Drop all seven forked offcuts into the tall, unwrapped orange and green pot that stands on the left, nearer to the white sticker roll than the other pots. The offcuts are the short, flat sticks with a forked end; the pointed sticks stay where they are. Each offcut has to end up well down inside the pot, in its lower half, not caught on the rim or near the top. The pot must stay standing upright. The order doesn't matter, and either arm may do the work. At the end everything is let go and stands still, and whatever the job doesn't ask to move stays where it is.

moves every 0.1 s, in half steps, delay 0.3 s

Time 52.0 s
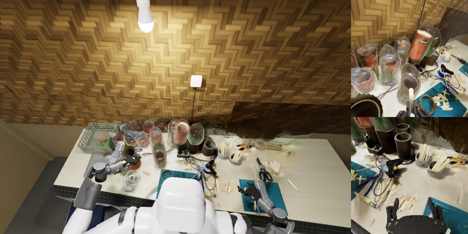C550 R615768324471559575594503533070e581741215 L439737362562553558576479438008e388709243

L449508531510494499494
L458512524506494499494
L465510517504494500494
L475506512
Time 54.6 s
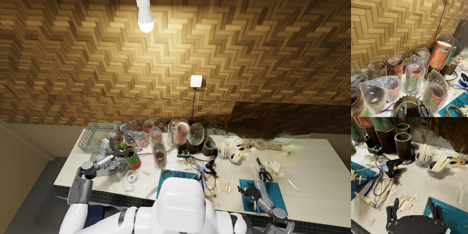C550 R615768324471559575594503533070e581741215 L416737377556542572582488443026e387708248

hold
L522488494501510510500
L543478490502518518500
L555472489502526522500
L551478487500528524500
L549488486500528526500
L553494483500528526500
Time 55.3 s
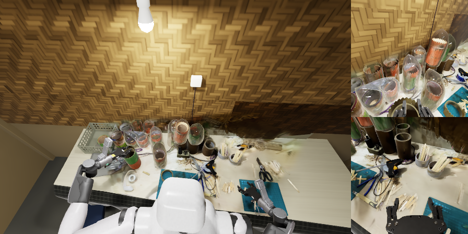C550 R615768324471559575594503533070e581741215 L423734375559547566576497435026e386706250

L553504481500528526500
L551510481501526528500
L546520478499526528500
L546526476496528526500
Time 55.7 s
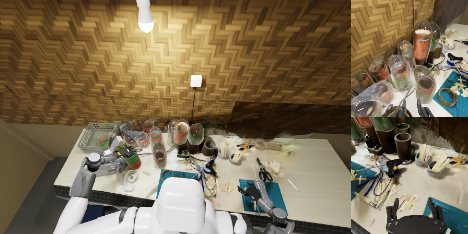C550 R615768324471559575594503533070e581741215 L432733372560558554561510421026e383701255

L540534478496526526500
L538540478496526526500
L536548475494528527500
L532552473494528527500
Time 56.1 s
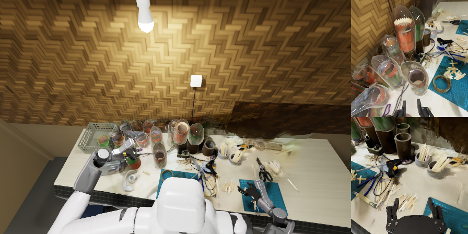C550 R615768324471559575594503533070e581741215 L440738368556571543543520412026e382696261

L526556474494526527500
L522560474494526527500
L516568476494528527500
L510572477492528527500
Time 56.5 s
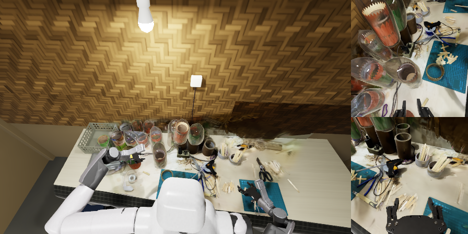C550 R615768324471559575594503533070e581741215 L445747364549581533525523406026e381692267

L502574480492524527500
L499574484492522527500
L499552488493516517500
L497552490493516515500
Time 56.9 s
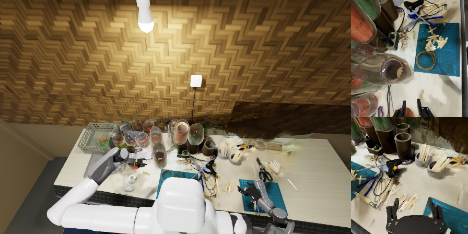C550 R615768324471559575594503533070e581741215 L447762360535591521499522403026e382686277

L489564493494518521500
L493556491493516517500
L493556493493516517500
L489568495492518521500
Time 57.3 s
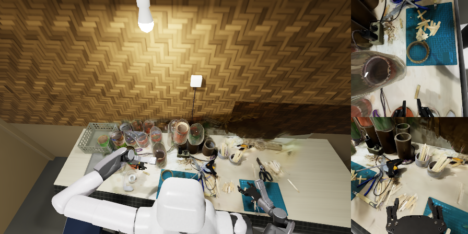C550 R615768324471559575594503533070e581741215 L445774358524596513485517403026e384682287

L495552492493514517500
L495546494493512513500
L496548498493512513500
L496548498495514512500
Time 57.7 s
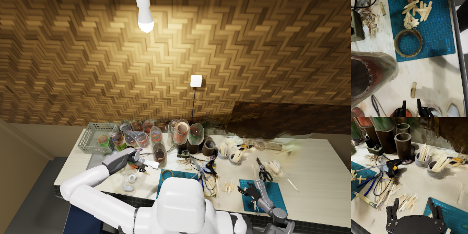C550 R615768324471559575594503533070e581741215 L444785357514599507472510405026e388680298

L498538498495512511500
L498524498497506508500
L500520498499504506500
L500520498498504504500
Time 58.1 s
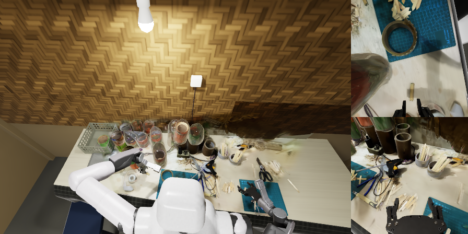C550 R615768324471559575594503533070e581741215 L443793358506600503464505407026e393680306

L500520498496504504500
L500516500
L500516498498504502500
L500516498498504504500
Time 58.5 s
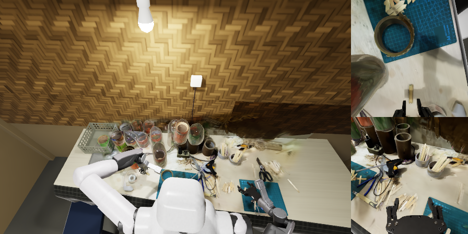C550 R615768324471559575594503533070e581741215 L443797358503600501461502408026e395681310

L500516498
L502510500
L500506498
hold
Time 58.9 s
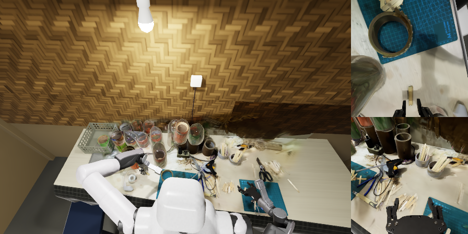C550 R615768324471559575594503533070e581741215 L443799358501600500459501409026e397681312

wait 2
L496522500504500498500
L490542503509498493500
L490548497504498496500
L491544495
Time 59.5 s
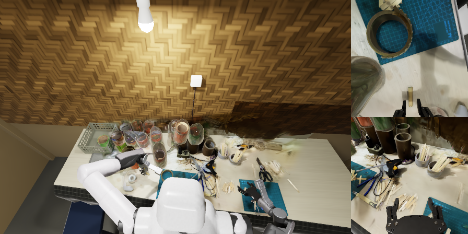C550 R615768324471559575594503533070e581741215 L443801358501600502459503409026e397683313

L502528498
L504516500
L502512498
L500500500
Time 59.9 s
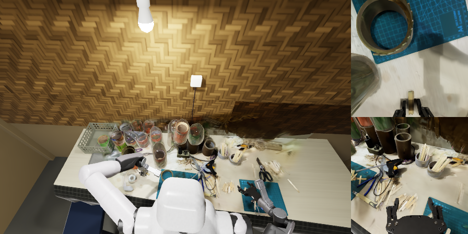C550 R615768324471559575594503533070e581741215 L441809358503600504460505408026e397686313

L500500500
L500496498
L500494498
L502494500
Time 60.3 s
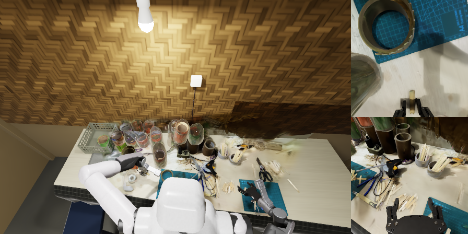C550 R615768324471559575594503533070e581741215 L441808359503600504460505408026e397686313

hold
hold
hold
hold
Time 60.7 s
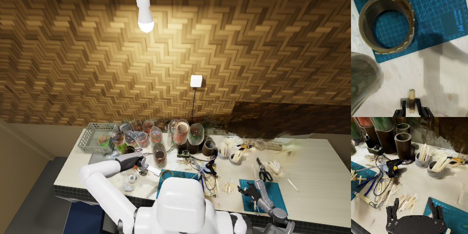C550 R615768324471559575594503533070e581741215 L441808359503600504460505409026e397686313

L500502498
L500506500
L500506500
L500506500
L500504500
L500504500
L500504502
hold
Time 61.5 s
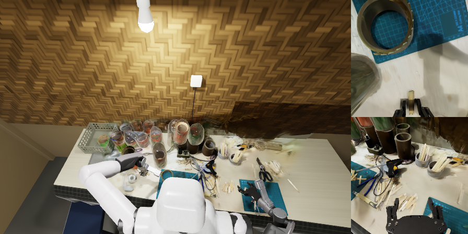C550 R615768324471559575594503533070e581741215 L441808358503600504460505408026e397686313

hold
hold
hold
L500502500500500500492
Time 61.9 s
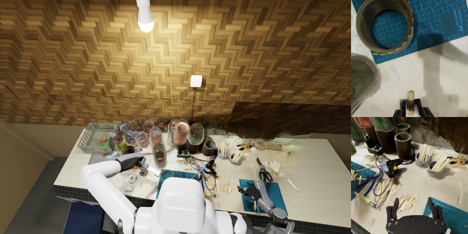C550 R615768324471559575594503533070e581741215 L441809358503600504460505409026e397686313

L500504500500500500492
L500504500500500500485
L500506500500500500490
L500504500500500500486
L502500502502500500492
L502500502502500500494
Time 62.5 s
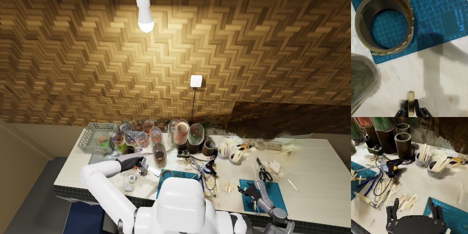C550 R615768324471559575594503533070e581741215 L441810358503600504460504408009e397687314

L500500500500500500494
L500500500500500500494
L500490500
L500482500
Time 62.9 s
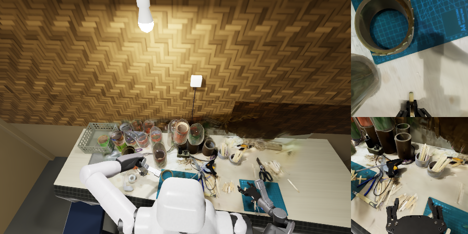C550 R615768324471559575594503533070e581741215 L441810358503600504460505409008e397687313

L498462498
L498448496
L500464500e493476491
L500486502e502486500
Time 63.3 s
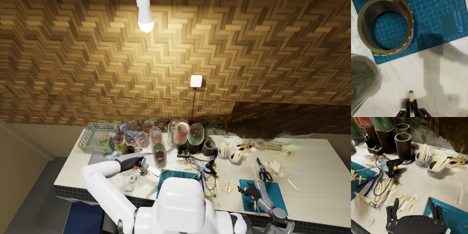C550 R615768324471559575594503533070e581741215 L441806358503600504460505409008e397685312

hold
hold
hold
hold
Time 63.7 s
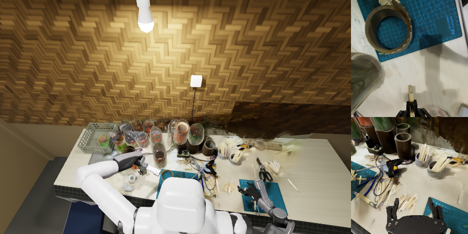C550 R615768324471559575594503533070e581741215 L440802357503600504460505408008e396682311

L502514502
L500528504
L498534502
L500532502
L502524502
L500516500
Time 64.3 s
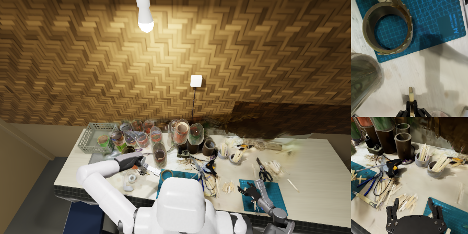C550 R615768324471559575594503533070e581741215 L441806358503600504460505409008e397684312

L500508502500500500514
L500504502
L500502502500500500507
L498504500
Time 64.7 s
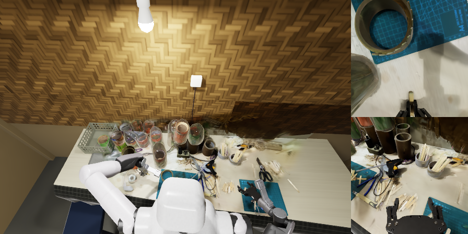C550 R615768324471559575594503533070e581741215 L441810358503600504460505408010e397686314

L498506498
L498508498
L498508496
L498508496
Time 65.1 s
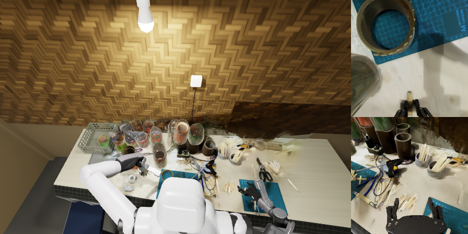C550 R615768324471559575594503533070e581741215 L441809359503600504460505408017e397687314

L500500500
L500500500
L498492498
L498492500
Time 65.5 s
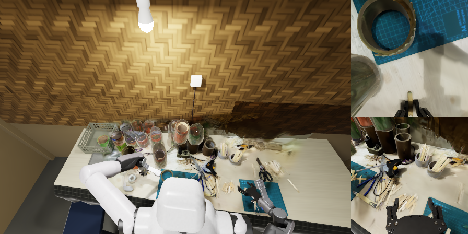C550 R615768324471559575594503533070e581741215 L441810359504600504460505409017e397687313

L498494502
hold
hold
L500500500498500498506
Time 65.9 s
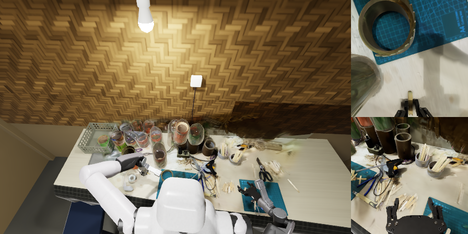C550 R615768324471559575594503533070e581741215 L442809359503600504460505409017e397687313

L500500502496502496506
L500502504
L500506502
L502506500
L502506500
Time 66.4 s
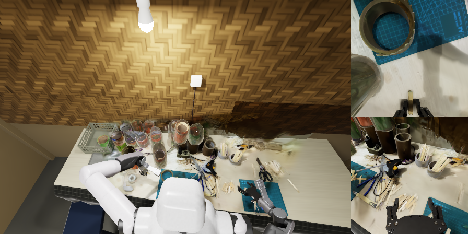C550 R615768324471559575594503533070e581741215 L441809359505600503459504409022e397687313

L502504502
L502504500
L500508498500500500494
L500510498500500500494
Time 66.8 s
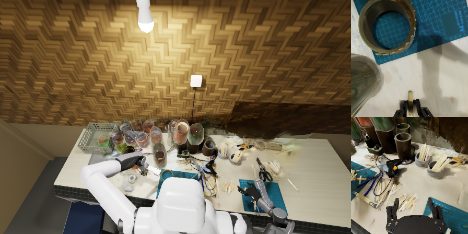C550 R615768324471559575594503533070e581741215 L442809359505600502459504409022e397688314

L500510496500500500489
L498512496500500500492
L498508496498500500488
L498506496498500500492
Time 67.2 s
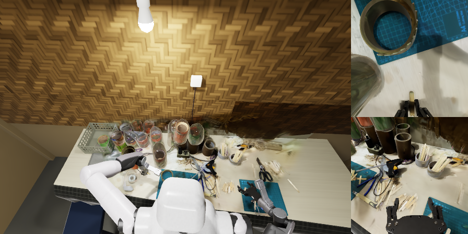C550 R615768324471559575594503533070e581741215 L442810360505600503459505409013e397688314

L498496496498500500494
L498488496500500500494
L497468494500500500494
L499452492e491464487
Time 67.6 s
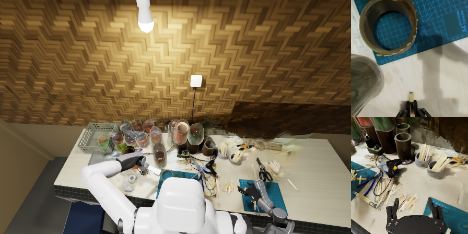C550 R615768324471559575594503533070e581741215 L442810360505600503459504409008e397688313

L500468498e497470494
L498488502
hold
hold
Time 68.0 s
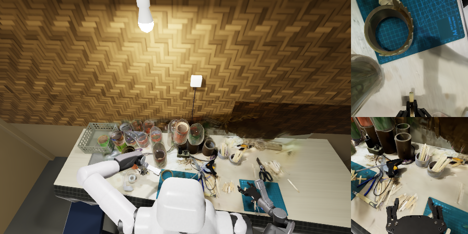C550 R615768324471559575594503533070e581741215 L442803358505600503459504409008e396685311

hold
L506472499502494496494
L508444499501490492494
L512410501505482486494
L514392505508476481494
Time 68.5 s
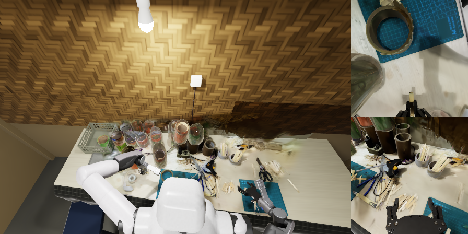C550 R615768324471559575594503533070e581741215 L442802358506600503461505408008e394683309

L517382509510474479494
L515380511510474479494
L512378517512474479494
L510378519512474477494
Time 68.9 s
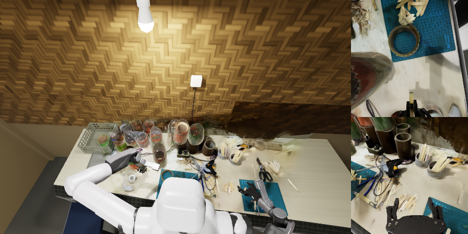C550 R615768324471559575594503533070e581741215 L444782357516598507476511404008e388680296

L504380524512474475494
L500380526514474475494
L493386531514472477494
L487390535512472477494
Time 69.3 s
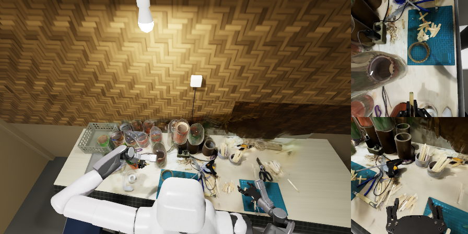C550 R615768324471559575594503533070e581741215 L446759360530594517497519402008e383683282

L471406539510472477494
L458420544510470477494
L444452541508470479494
L435474538504472482494
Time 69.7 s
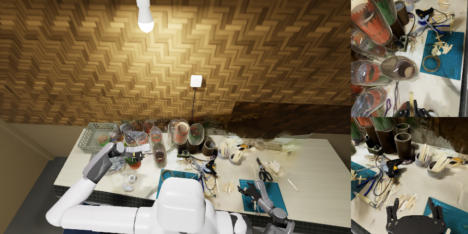C550 R615768324471559575594503533070e581741215 L445740365539587529516525404008e381687273

L446490527501478486494
L448500523501480490494
L449510519501482490494
L453516514499484490494
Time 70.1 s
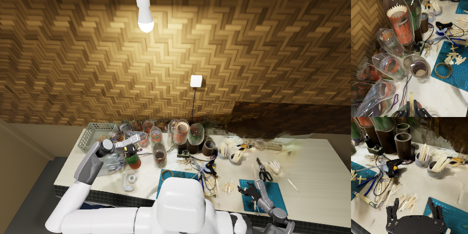C550 R615768324471559575594503533070e581741215 L433731373544580541540524411008e381691268

L461516510497488492494
L474510506500494496494
L480508506500494498494
L480510504500494498494
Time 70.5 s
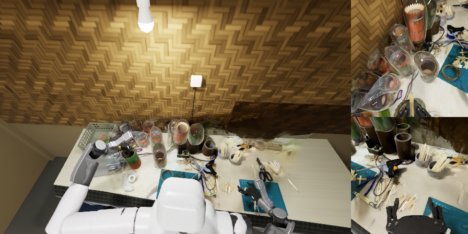C550 R615768324471559575594503533070e581741215 L425733376544577546550521416008e381693266

L480510504
L484510503498496498494
L486508503
L486508503500496498494e502510500
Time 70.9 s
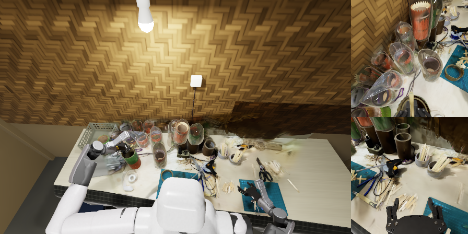C550 R615768324471559575594503533070e581741215 L421734377544576548553521418008e381694265

L486508503e502510498
L488504503500498498494
L494500501
hold
